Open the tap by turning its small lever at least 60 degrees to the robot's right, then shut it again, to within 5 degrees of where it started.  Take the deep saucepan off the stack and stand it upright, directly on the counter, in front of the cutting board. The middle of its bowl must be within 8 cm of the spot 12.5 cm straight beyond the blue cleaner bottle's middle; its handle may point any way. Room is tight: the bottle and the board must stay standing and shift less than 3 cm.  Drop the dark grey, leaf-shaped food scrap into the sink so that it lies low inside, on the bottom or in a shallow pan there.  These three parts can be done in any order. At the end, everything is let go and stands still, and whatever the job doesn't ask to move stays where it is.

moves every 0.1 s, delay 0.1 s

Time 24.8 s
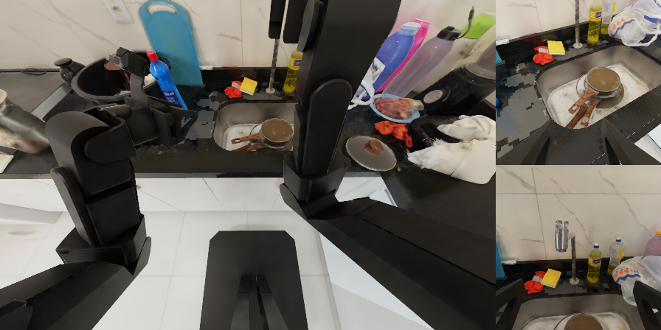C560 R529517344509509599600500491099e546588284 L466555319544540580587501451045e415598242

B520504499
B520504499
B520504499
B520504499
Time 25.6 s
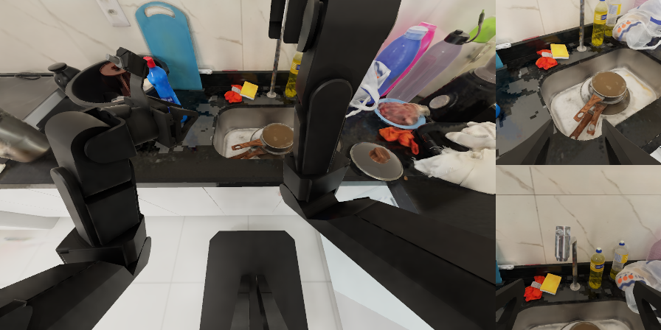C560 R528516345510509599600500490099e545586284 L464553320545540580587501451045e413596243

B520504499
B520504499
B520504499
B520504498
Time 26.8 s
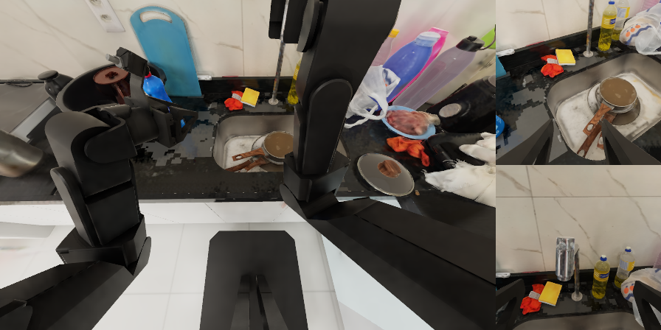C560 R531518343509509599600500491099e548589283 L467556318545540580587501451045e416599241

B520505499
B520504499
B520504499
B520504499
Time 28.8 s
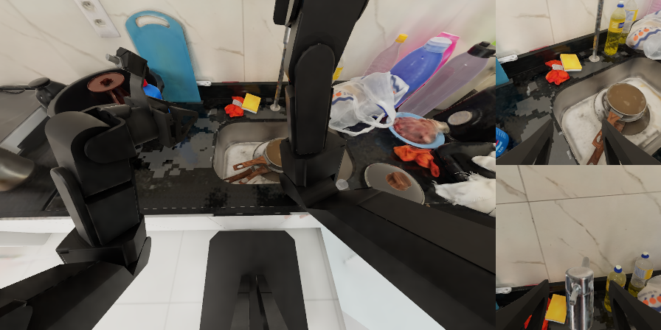C561 R524513353508514599599507491054e545579288 L464551317544540580588501452045e413594239

R502506517498501496500
R500509515497501498500
R499508514
R501508513e515494506
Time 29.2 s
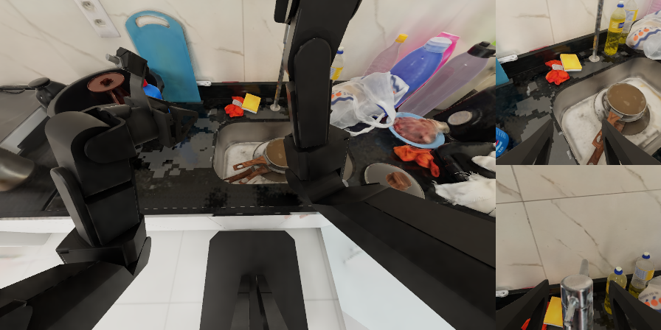C561 R525514357509514599599506490054e549577290 L464551317544540580588501452045e413594239

R501507513497500499500e517492507
R503505514498501496500
R501507511498501498500
R499508508497500498469
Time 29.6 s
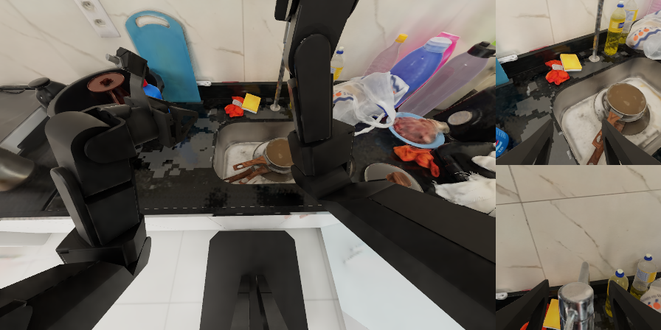C561 R525514360509514599599507490054e552575292 L464551317544540580588501452045e413594239

R500507506497500498469e507497502
R501506506498501498482
R502506506498501498492
R501507506498501498492
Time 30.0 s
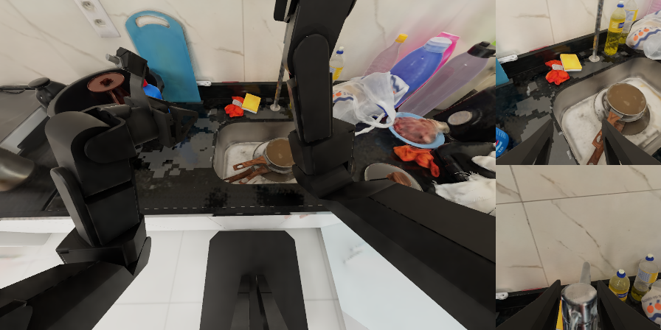C561 R525514360508514599599507490033e553575293 L464551317544540580588501452045e413594239

R502507505498501499492
R501507505
R502507505498501499490
R502506505
R501506505498501499490
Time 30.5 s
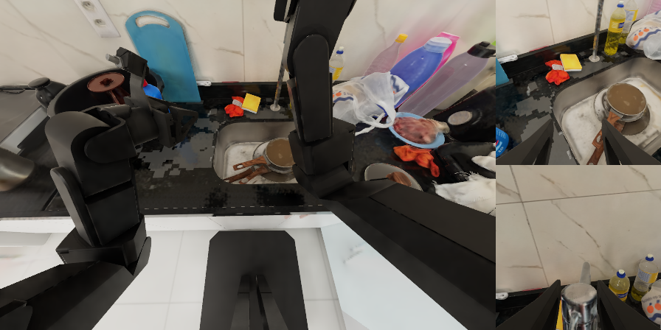C561 R525514360509514599599507490033e553575293 L464551317544540580588501452045e413594239

R502506505
R501507505497501499490
R502507505498501499490
R501506505
R502507505498501499490
R501506505
R502506505
R501506505
R502506505
R501506505498493501490
R500506505499486504490
R508504503501486505490
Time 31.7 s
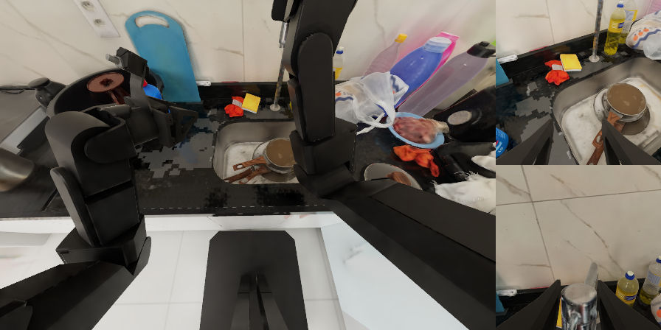C561 R522514361499514599600509500033e555575293 L464551317544540580588501452045e413594239

R511505501501486506490e532505492
R512505501500486506490e533504492
R513504500501486505490
R512504500501486506490
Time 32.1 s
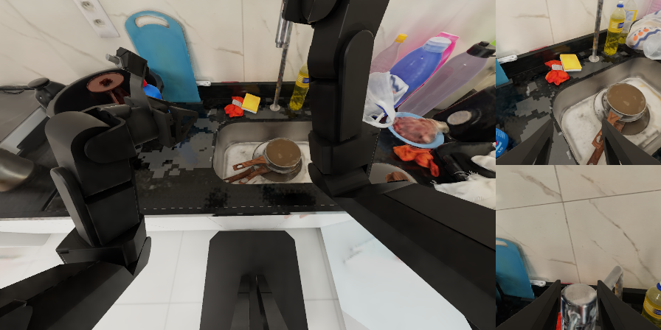C561 R521514361471511595595517527033e565575291 L464551317544540580588501452045e413594239

R511505499501487507490
R511504500501486507490
R508504500500485507490
R507504500500485506490
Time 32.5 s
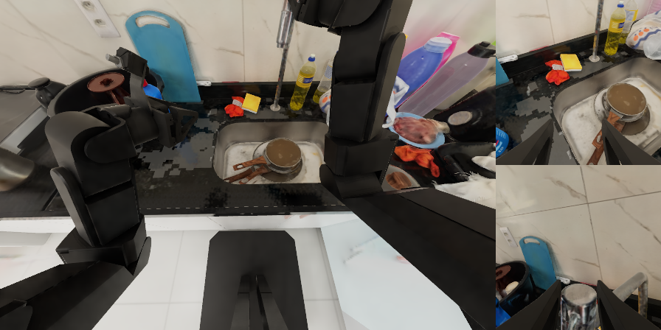C561 R522514361448504585583524550032e573577288 L464551317544540580588501452045e413594239

R506504500500485506490
R505504499500485506490
R504504499501484507490
R503504499501484506490
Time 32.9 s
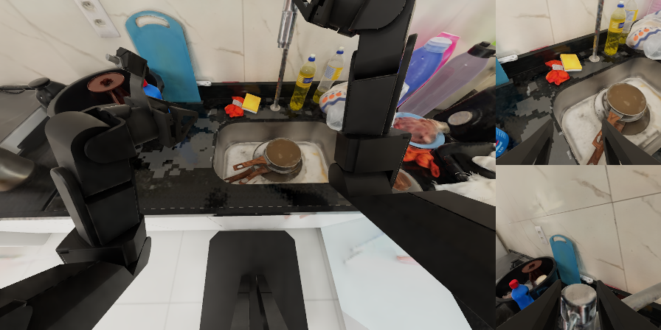C561 R524520359429497570566530568032e579584284 L465558316544540580587501451045e414601238

R502504499501484506490
R501503499501484506490
R500502499500483506490
R498504500499490502500
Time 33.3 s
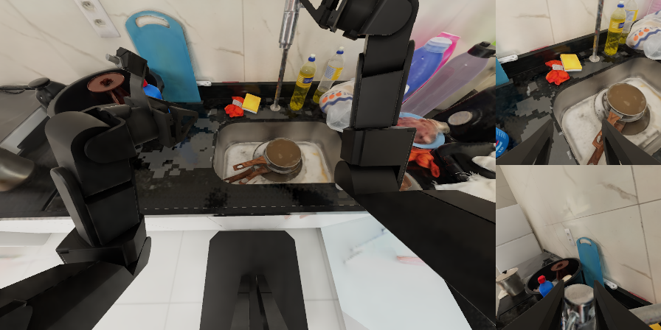C561 R525520358415487551545534583024e582583283 L465558316544540580587501451045e414601238

R497505502
R496503500499507497500
R496503500498514494500
R493501492499515493500
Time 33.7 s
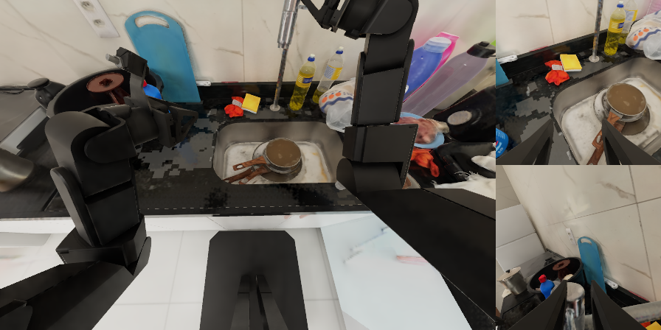C561 R527521361417490555548535580022e583582284 L465558316544540580587501451045e414601238

R491501489500515493500
R490501489500515494500
R490501488500515494500
R489501488499514493500
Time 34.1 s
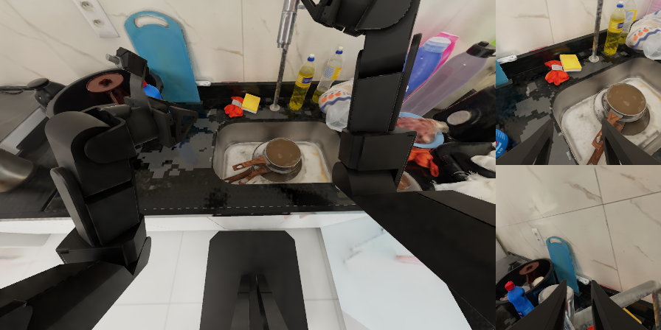C561 R528521362434499575572530563022e580584284 L465558316544540580587501451045e414601238

R488501488499514493500
R487501489499513493500
R487501489499513494500
R486501490499513494500
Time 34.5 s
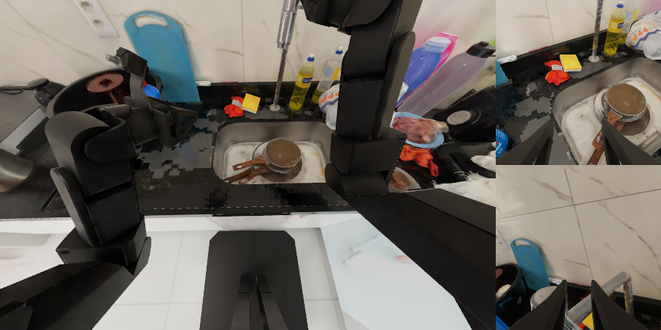C561 R529521362458506590589524540022e575584285 L465558316544540580587501451045e414601238

R486501490498513494500
R485501491498513494500
R485501492498512494500
R485502493498512494500
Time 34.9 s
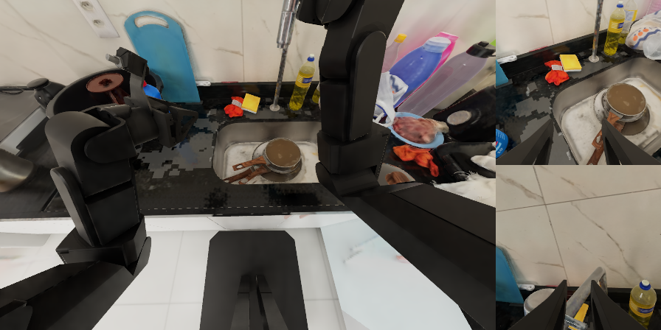C561 R530521361484512598598515514021e569582289 L465558316544540580587501451045e414601238

R486501495498513494500
R486502498497514495500
R487503500497514495500
R486503501497506497500e486494506
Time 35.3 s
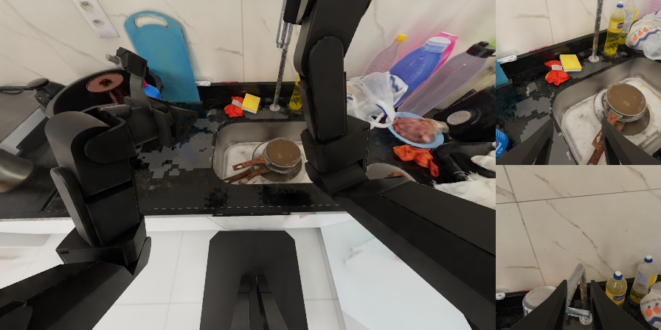C561 R530521360510514598599507489021e562580291 L465558316544540580587501451045e414601238

R487503501
R492503500
R494502500
R494502500
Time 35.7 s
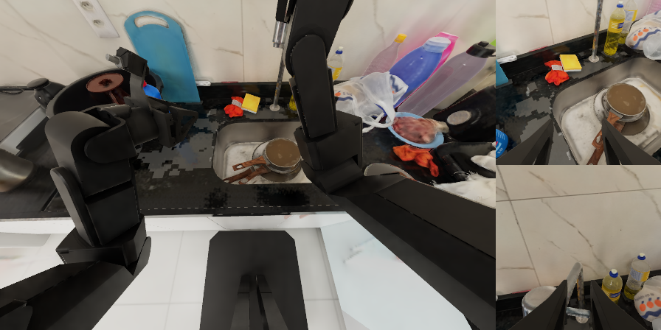C561 R529521360514515598599505485021e559578293 L465558316544540580587501451045e414601238

R494502500
R495502500
R496501500
R497501499
R497501499
R497501499
R497501499
R497501499
R498501500
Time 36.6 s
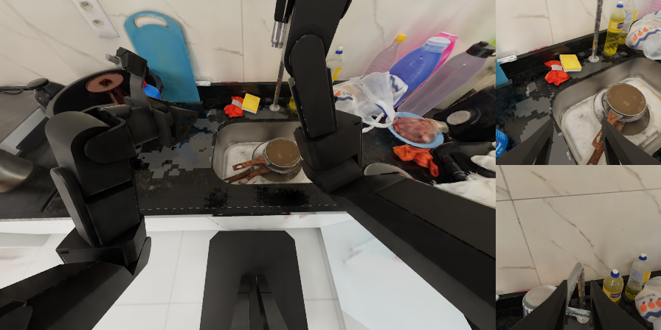C561 R528521360514515598599505486021e559578293 L465558316544540580587501451045e414601238

R499500500
hold
R500489502500499501500
R501477503501497501500
R501477504502491504507
